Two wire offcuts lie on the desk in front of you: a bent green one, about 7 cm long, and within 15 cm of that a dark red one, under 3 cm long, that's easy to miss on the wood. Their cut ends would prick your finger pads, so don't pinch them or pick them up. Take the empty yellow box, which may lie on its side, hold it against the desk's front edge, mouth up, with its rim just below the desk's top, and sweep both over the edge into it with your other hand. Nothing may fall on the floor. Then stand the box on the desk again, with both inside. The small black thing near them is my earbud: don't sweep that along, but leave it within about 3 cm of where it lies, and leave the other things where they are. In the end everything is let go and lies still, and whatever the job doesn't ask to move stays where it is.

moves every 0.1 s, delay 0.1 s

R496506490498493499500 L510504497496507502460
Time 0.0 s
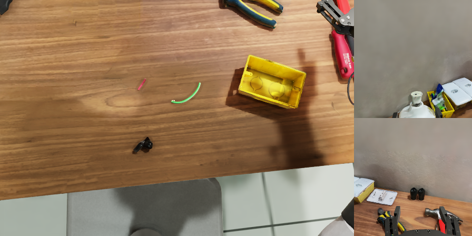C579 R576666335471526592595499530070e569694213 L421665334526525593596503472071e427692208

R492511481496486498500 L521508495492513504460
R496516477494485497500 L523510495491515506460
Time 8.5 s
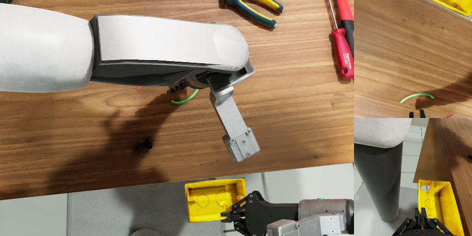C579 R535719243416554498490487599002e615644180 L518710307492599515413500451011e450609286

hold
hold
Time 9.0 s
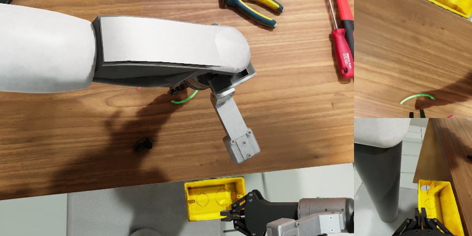C579 R534719244416554498490487599002e615644181 L517711306491598515413500451011e450610286

R500500504 L501507495
R500500502 L501507496
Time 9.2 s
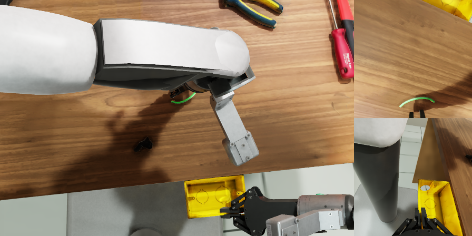C579 R534719245416554498489487599002e615645182 L517712305491598515413500451011e450610286

R500500503 L501506496
R500500503 L501505497
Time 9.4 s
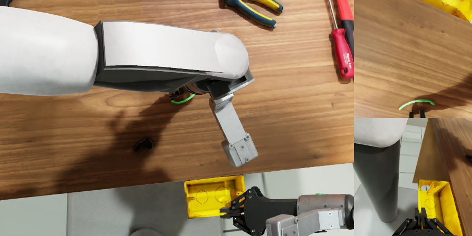C579 R534719245416554498489487599002e616645182 L517713305491598515413500451011e450611286

R500499502 L501505498
R501499502 L501505499
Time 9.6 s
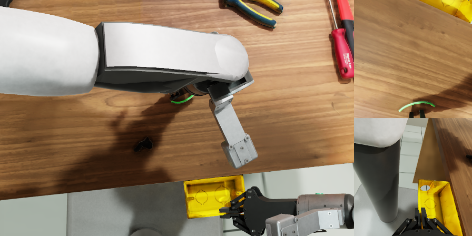C579 R534719245416554498489487599002e616645182 L518714305491598515413500451011e451611286

R501499502 L501505499
R500499502 L501503499
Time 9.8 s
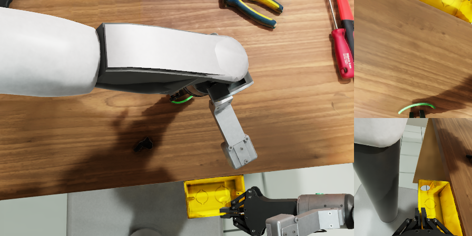C579 R534719245416554498489487599002e616645182 L518715305491598515413500452011e451612286

R500500502 L501502499
R500500502 L501502499
R500499502 L501502499
L500502499
L500502499
L500502499
L500502499
L500502499
L500502499
L500502499
L500502499
L500502499
L500500499
L500499499
L503499494
L506499489
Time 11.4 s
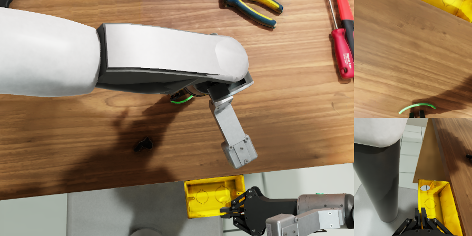C579 R534719245416554498489487599002e616645182 L518715305491598516413500451010e451612286

L509499484499502499500
L511499483499503499500
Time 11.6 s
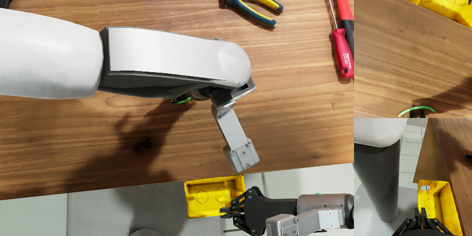C579 R534719245416554498489487599002e616645182 L519715302491598516412500452010e452612286

L511499482500509500500
L510500481500516500500
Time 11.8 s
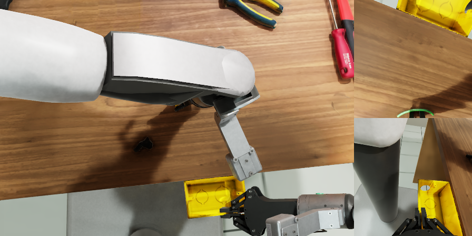C579 R534719245416554498489487599002e616645182 L520715299492598516411500455010e453612286

L508500480500518500500
L506500481500516500500
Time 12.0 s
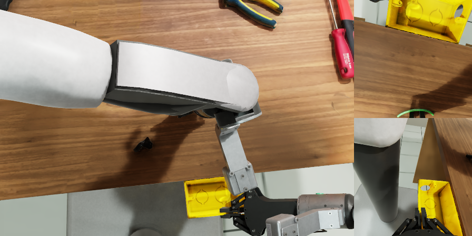C579 R534719245416554498489487599002e616645182 L523715296494598517406500466010e454611286

L504500487499510500500
L502500489499503500500
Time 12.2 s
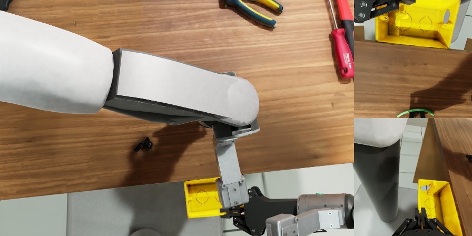C579 R534719245416554498489487599002e616645182 L524715292496598517403500475010e454610286

L503499489
L504499487e501506501
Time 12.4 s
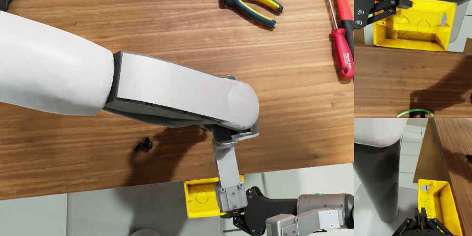C579 R534719245416554498489487599002e616645182 L524715291496598517403500476010e455610286

L503500488e500507501
L503500489
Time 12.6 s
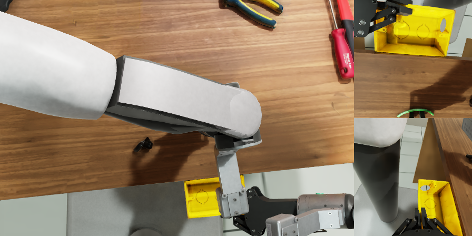C579 R534719245416554498489487599002e616645182 L525714289496598517403500477010e455611286

L502500490
L502500490
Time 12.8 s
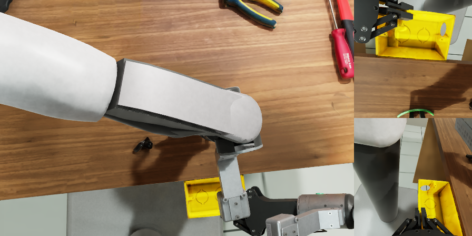C579 R534719245416554498489487599002e616645182 L525714288496598517403501476010e455611286

L502500490
L502500492
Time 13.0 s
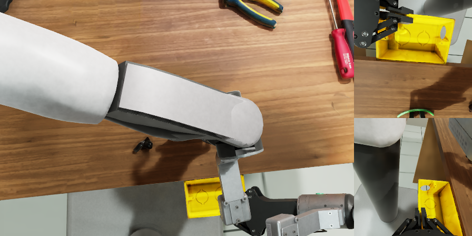C579 R534719245416554498489487599002e616645182 L525714287496598517403501476010e455611286

L501500495
L501500496
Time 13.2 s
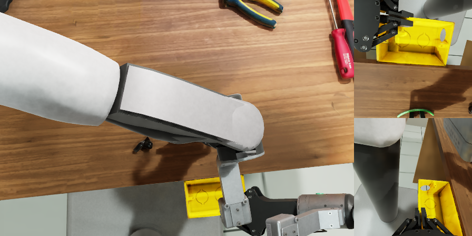C579 R534719245416554498489487599002e616645182 L525714285496598517403501476010e456612286

L501500497
L501500497
L500500497
L500500498
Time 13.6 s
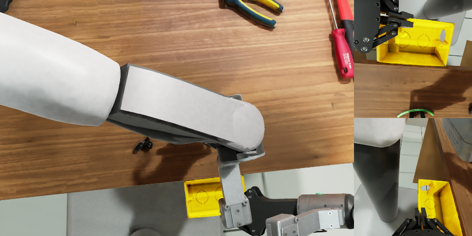C579 R534719245416554498489487599002e616645182 L525714285496598517403500477010e456612286

hold
hold
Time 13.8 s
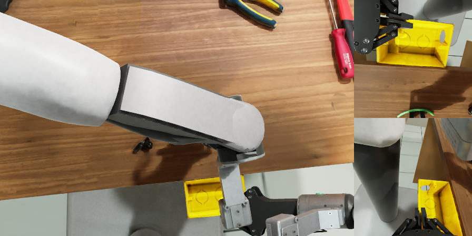C579 R534719245416554498489487599002e616645182 L525714285496599517403500477010e456612286

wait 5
L503500489494500498500
L506500478488500497500
L506500478485499496500
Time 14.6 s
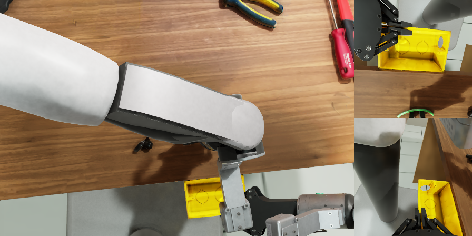C579 R534719245416554498489487599002e616645182 L526715282497599513403500477010e455612286

L506500483484499495500
L505499486484499495500
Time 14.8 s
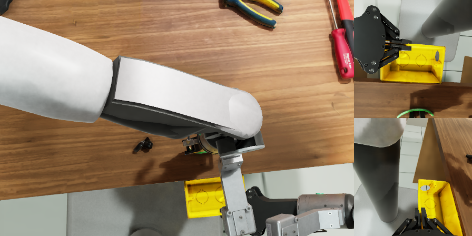C579 R534719245416554498489487599002e616645182 L527715275500600498403500478010e453616287

L505499485484498496500
L507499483484498496500
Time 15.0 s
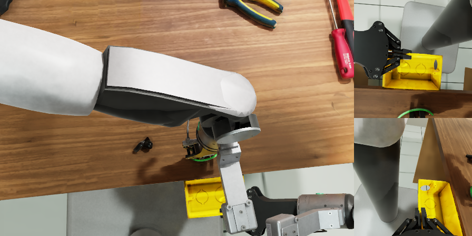C579 R534719245416554498489487599002e616645182 L528714271503599486403500478010e450619287

L507499482484499495500
L507499481485499495500
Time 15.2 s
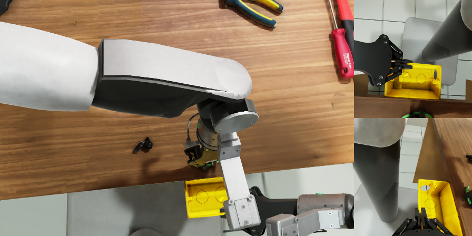C579 R534719245416554498489487599002e616645182 L529714267506596473403500478010e448623287

L506499480486498496500e497511500
L506500480490499497500e501505500
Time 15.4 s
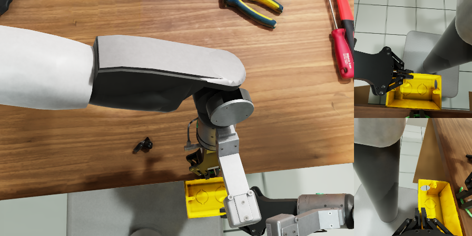C579 R534719245416554498489487599002e616645182 L531714262509592462403500477010e447626287

L505502483495499499500
L501490495
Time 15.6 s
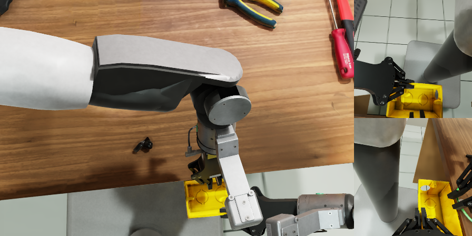C579 R534719245416554498489487599002e616645182 L532713258511589457403500476010e447627287

L497479508501499500500
L490481524506493501500
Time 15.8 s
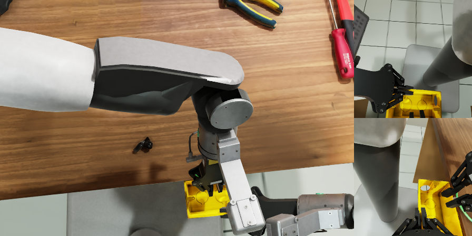C579 R534719245416554498489487599002e616645182 L532711256510589455403499476010e447626287

L482490530509489503500
L478495532510488503500
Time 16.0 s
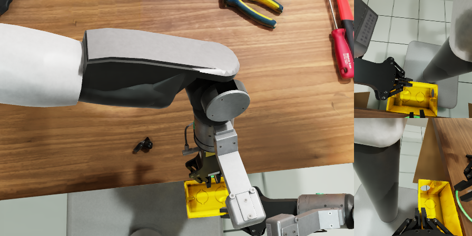C579 R534719245416554498489487599002e616645182 L529708261512591460404499471010e443623287

L477497532511488503500e479476496
L484499521507492503500e489480497
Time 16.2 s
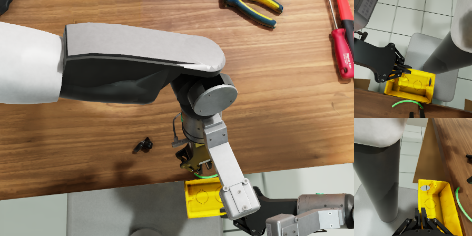C579 R534719245416554498489487599002e616645182 L525707267513593467407500463010e439619287

L483500522507492504500
L479500528509489505500
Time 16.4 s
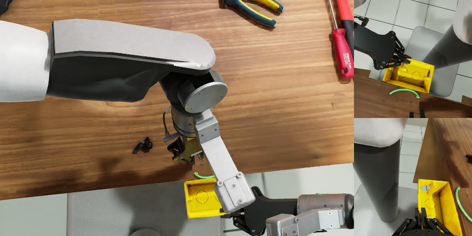C579 R534719245416554498489487599002e616645182 L522707271513595472410499457010e436615286

L484499522507492503500
L484500522507492503500
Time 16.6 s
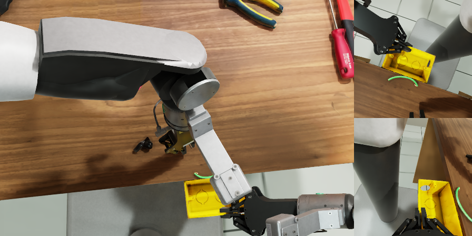C579 R534719245416554498489487599002e616645182 L518707275511597478413499451010e434613286

L479501528508489505500
L484500522506492504500
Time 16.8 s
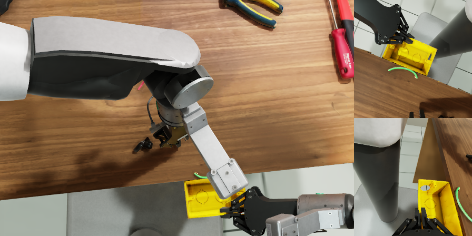C579 R534719245416554498489487599002e616645182 L515707280510598483416499446010e432612285

L484500522506492504500
L479502527508489506500
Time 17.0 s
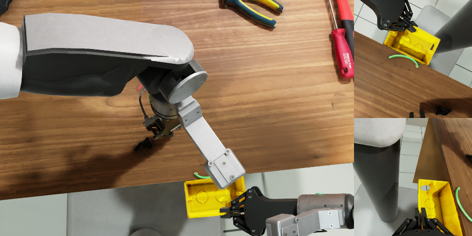C579 R534719245416554498489487599002e616645182 L512707283508599487419499441010e431610285

L484501522506491504500
L484501521506492504500
